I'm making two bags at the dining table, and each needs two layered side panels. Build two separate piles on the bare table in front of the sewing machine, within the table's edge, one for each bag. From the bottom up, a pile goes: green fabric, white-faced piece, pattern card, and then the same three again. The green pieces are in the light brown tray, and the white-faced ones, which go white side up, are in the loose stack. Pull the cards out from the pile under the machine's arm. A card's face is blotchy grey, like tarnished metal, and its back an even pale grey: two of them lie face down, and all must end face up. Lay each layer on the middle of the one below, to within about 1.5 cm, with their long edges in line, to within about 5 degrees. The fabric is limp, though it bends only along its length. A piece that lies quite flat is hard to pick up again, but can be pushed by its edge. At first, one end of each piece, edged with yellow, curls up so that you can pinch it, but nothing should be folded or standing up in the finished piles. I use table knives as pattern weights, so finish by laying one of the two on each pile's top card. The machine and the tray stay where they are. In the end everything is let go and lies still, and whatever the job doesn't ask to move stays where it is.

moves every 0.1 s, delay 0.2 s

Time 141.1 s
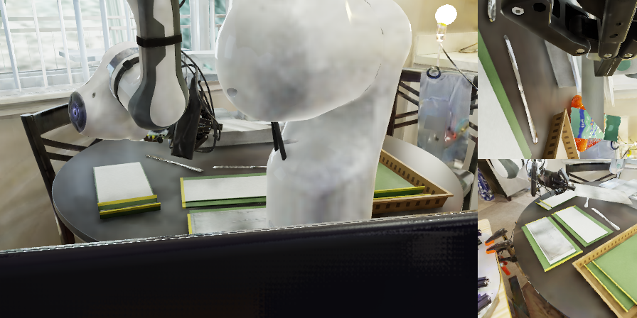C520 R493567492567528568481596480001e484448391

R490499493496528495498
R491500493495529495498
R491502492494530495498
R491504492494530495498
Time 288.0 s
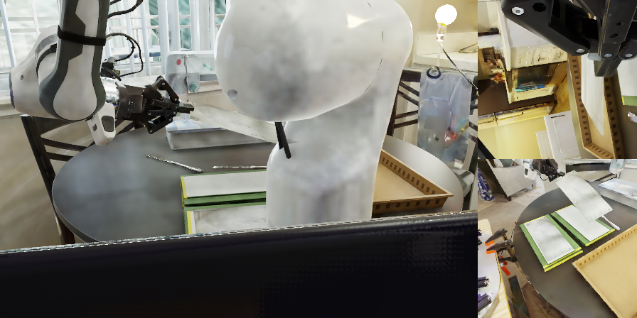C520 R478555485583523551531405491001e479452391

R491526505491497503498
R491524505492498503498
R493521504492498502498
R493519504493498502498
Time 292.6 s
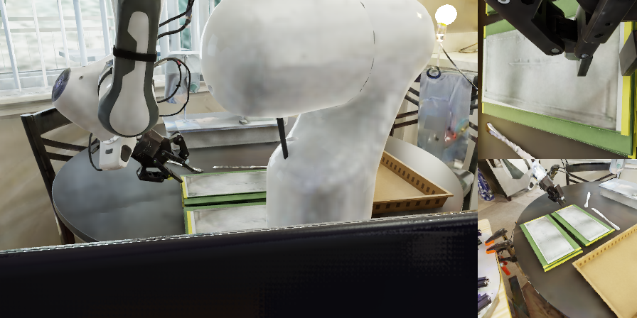C520 R473593485556569547571431517032e487455402

R496484496
R502490496
R506496495500502497500
R507499494500502497500
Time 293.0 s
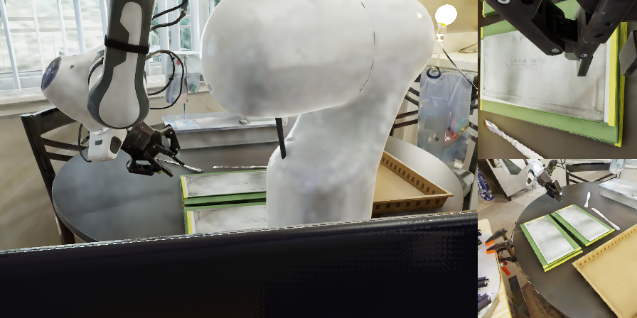C520 R468589485553570547573434516032e488453401

R507499495500502497500
R504499496
R502499497
hold
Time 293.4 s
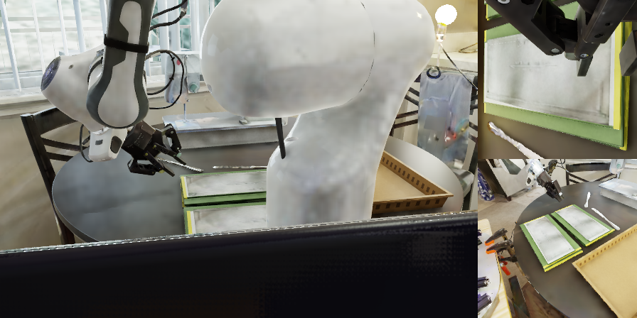C520 R470589484555569547572432515032e488452400

hold
hold
hold
hold
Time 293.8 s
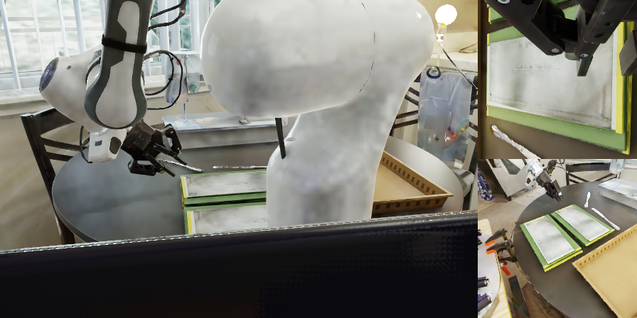C520 R470589484556569546571432515032e488452400

R501494502499505504500
R502488502497511508500
R504481505496517512500
R505477510496519514500
R507478514496521514500
R508481516496521514500
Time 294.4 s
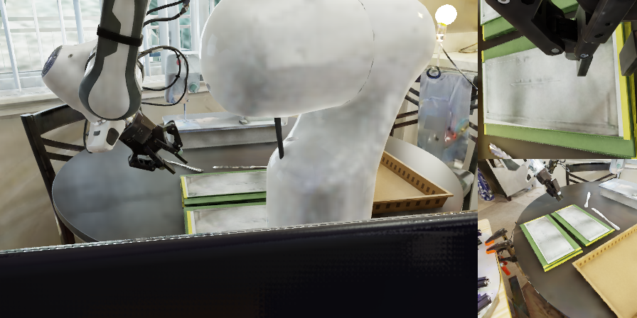C520 R471586482556574538577437507032e490450400

R511485518496522513500
R513488520496523512500
R516491523497524511500
R517493526497524511500
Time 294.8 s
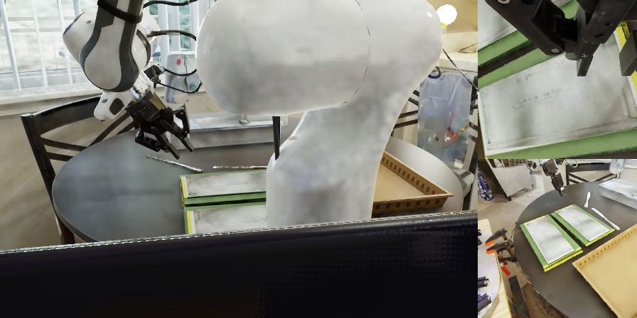C520 R475579485552582522585449490032e496447400

R520496529498524510500
R521499532499524509500
R523504535499525509500
R523508537499525508500
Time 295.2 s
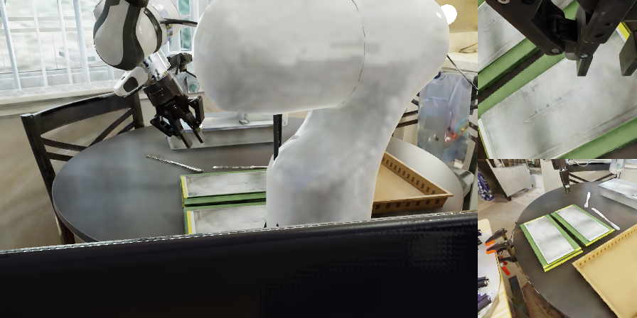C520 R481575490547588507585457469032e501447403

R525511540500526508500
R527514542501527507500
R529516544503528506500
R530517545504528506500
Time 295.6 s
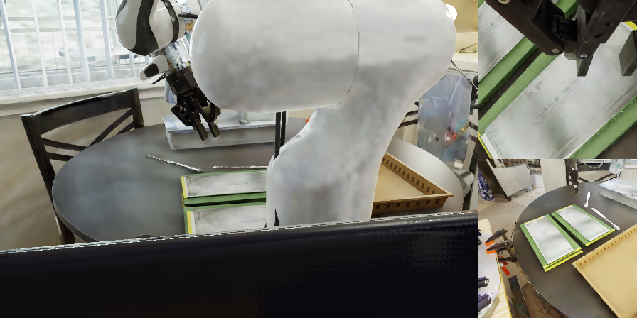C520 R489574498539592495579464450032e505450407

R530519545504528506500
R530520544505529505500
R529521543506529505500
R529522542506528505500
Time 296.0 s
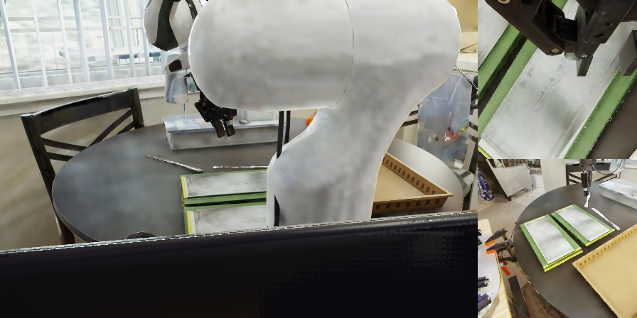C520 R499576507529595488565471429032e510456414

R526523540507528506500
R525524539508528506500
R522525536510527507500
R520526535511527507500
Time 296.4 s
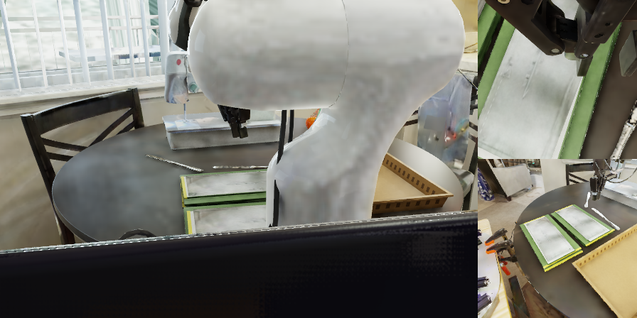C520 R507580515520597486545478413032e514461419

R514521528509519505500
R512520525509519505500
R509520523510520506500
R507517520509517505500
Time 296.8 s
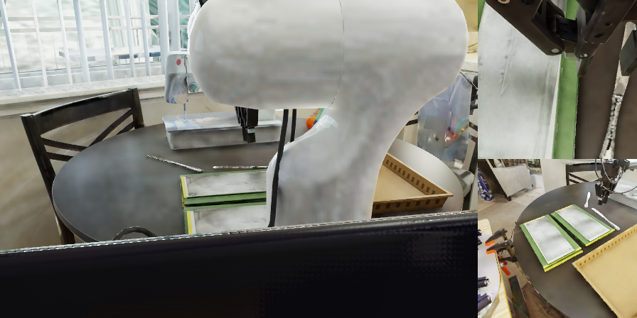C520 R512584520510599489525486404032e518464422

R507519515508513504500
R506519511506510503500
R504520509506509502500
R503520509505508502500
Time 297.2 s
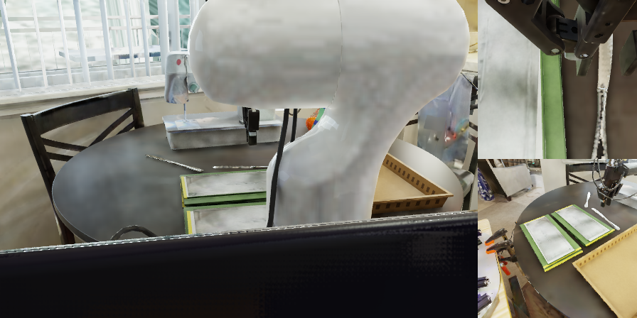C520 R513587524504600494512493401032e520465423

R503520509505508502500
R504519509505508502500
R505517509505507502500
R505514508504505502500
